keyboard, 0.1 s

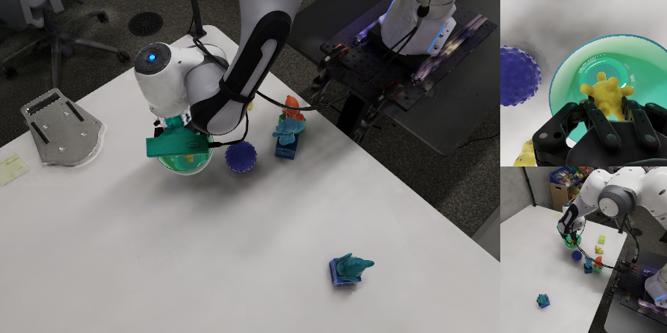R -171 776 440, 1 100 4, -100 1 -5, 39. Camera 826, -1 90 44, 100 1 0

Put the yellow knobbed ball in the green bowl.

> f1 x39
